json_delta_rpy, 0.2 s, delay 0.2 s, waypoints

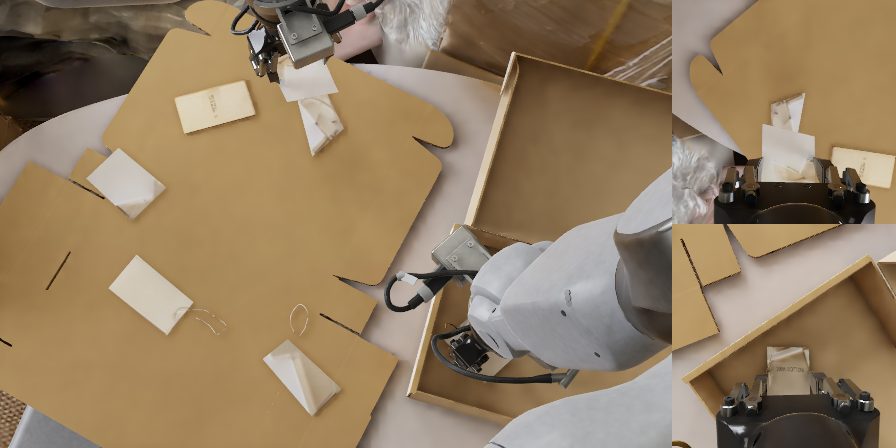R 351 -285 19, 1 0 -100, 89 -46 0, 42. L 570 15 87, 4 -5 -100, -70 71 -6, 55. Camera 147 -187 1118, 25 9 -96, 35 -94 0

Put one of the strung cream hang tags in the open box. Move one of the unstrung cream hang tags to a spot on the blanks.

{"right": {"position": {"x": 0.0, "y": 0.7, "z": 0.7}, "rotation": {"roll": -0.3, "pitch": 0.1, "yaw": -0.4}, "grip": 0.67}, "left": {"position": {"x": -0.2, "y": -0.8, "z": 0.0}, "rotation": {"roll": 0.2, "pitch": -0.1, "yaw": -0.1}, "grip": 0.56}}
